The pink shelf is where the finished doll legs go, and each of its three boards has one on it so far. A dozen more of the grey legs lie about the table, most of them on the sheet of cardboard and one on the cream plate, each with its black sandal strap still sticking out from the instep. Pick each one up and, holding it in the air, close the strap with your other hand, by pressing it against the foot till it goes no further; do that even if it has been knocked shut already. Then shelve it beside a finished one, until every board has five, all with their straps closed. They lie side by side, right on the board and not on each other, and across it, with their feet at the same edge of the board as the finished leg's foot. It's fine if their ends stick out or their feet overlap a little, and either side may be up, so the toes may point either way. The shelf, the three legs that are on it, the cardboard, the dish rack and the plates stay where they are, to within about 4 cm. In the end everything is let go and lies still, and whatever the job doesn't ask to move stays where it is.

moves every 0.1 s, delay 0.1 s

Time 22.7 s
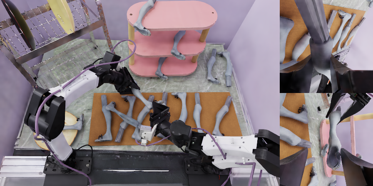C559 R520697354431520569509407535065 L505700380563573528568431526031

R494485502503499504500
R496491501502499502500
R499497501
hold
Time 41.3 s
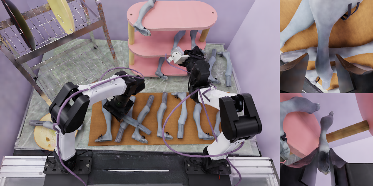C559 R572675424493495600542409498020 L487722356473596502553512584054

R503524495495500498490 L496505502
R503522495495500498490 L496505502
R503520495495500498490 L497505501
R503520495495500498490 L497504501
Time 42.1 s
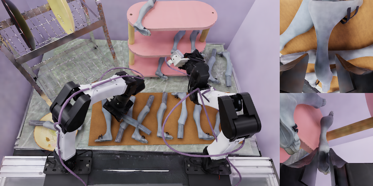C559 R573680423493499600541409501020 L486723357471596502553514584054

R499502500
hold
hold
hold
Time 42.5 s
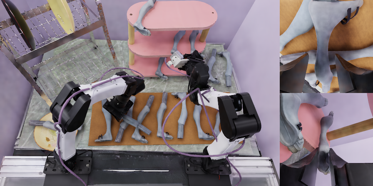C559 R572681423492499600540409502020 L486723357471596503553514584054

R501501500500500500524 L501499500500500499460
R501501500500500500524 L500499500500500499460
R500501500500500500522 L500499500500500500460
R500503500 L500499500500500500477
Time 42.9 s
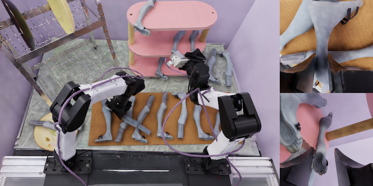C559 R573680423492498600540408502042 L486723357471596503553513584023

R499504500 L501499499500500500478
R499504500 L500500499500500500478
R499504500 L501499500
R500504500 L500499500
R500504499 L501499499
R500503499 L500500500
R500503499 L500499500
R500502500 L500500500
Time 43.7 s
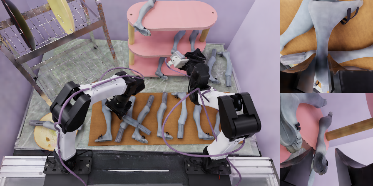C559 R573680423492498600540408501043 L486723357471596503553514584022

L500500499
L500500499
hold
L500500500
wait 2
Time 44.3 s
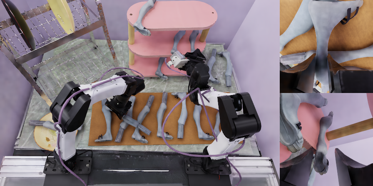C559 R573681423492499600540408502043 L486723357471596503553514584022

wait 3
R500502493500501501500 L500493500
R501505487 L500487500
R501507476498500503500 L501476500
R500500469499500504500 L501465500500501499490
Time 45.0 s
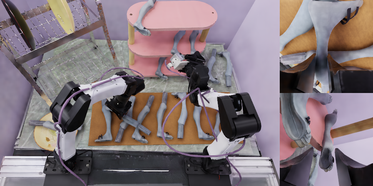C559 R573684421492502600540408505043 L486723357471596502553514584022

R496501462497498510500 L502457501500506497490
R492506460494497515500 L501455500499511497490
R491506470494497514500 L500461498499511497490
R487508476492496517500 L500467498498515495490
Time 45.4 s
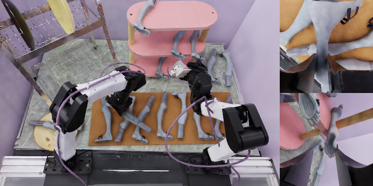C559 R573687410490506599547412510044 L487714359472596504557513581013

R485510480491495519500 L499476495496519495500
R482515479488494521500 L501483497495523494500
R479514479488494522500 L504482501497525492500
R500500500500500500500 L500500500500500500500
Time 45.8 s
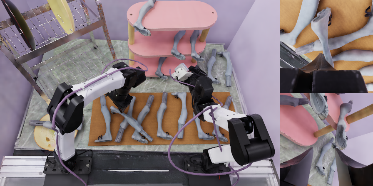C559 R570689404486512598561423518044 L486710358474597504570516570000

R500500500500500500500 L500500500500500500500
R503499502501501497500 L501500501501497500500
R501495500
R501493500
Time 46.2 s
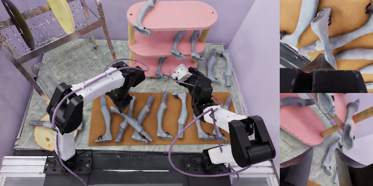C559 R568691404484515598562425522044 L486710357475597504572516568000

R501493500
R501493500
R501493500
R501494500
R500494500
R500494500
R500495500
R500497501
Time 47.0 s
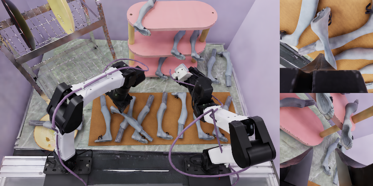C559 R568690403484514598563425521044 L486710357475597504572516568000

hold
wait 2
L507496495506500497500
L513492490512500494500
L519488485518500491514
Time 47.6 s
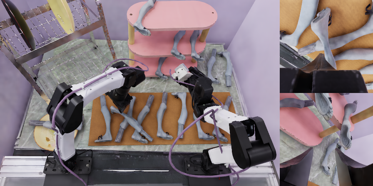C559 R568690403484514598562425521044 L486710357474597505571516568000

L525482484523501487506
L528482488526500486534
L529486491526499486527
L528494493526498487540
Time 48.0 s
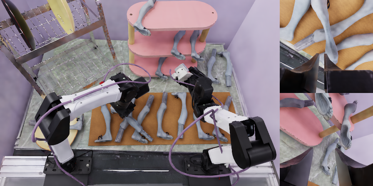C559 R569690403484514598562425521044 L491707349483596523574497567023

L528499494526498486525
L524503496526499486518
L521503499525499485505
L518500503521499487500
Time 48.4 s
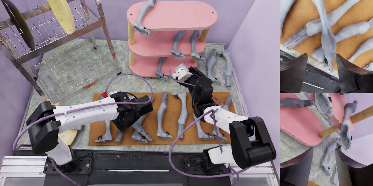C559 R569690403484514598562425521044 L496709343490590543575479562058

L515499506518499488500
R500498500 L513498508515499489500
R500497500 L509500506513500490500
R500498500 L508500504512501491500
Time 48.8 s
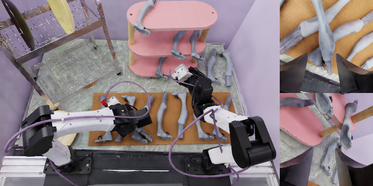C559 R569690403484514598562425521044 L498712343496584555574466558058

R500498500 L508499503511501491500
R500498500 L508499502511501491500
R500498500 L508498503509501492500
R500498500 L508496504507501493500
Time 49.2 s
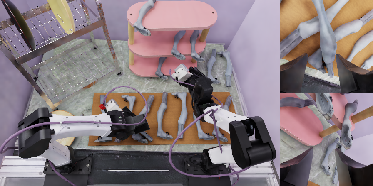C559 R569690403484514598562425521044 L498714342499579561573459554058

R500498500 L508493505506500494500
R499498500 L507493504505500495500
R499498500 L505493502504500496500
L505494502503501496500
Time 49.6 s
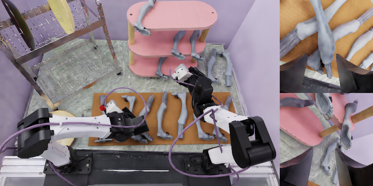C559 R569690403484514598562425521044 L499714343501578563572456553058

L504495501503501496500
L503497501502501497500
L501499501
L501500500
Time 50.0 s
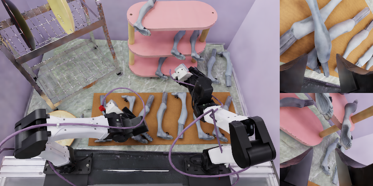C559 R569690403484514598562425521044 L500713343504576565570451552058

hold
hold
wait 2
L502509505500501502500
L504515509501501503500
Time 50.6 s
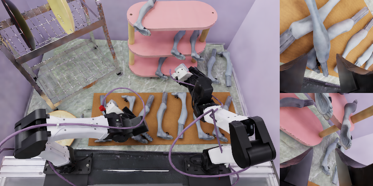C559 R569690404484514598562425521044 L500713343505575565570451551058

L505519512501501504500
L504518511501500504500
L503516512
L502513512
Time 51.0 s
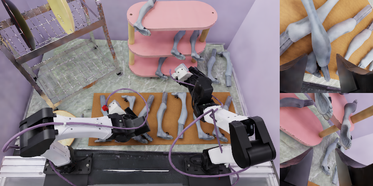C559 R569690404484514598562425520044 L502717345505575566573452549058

L501513511
L501514510
L501512508
L501512508
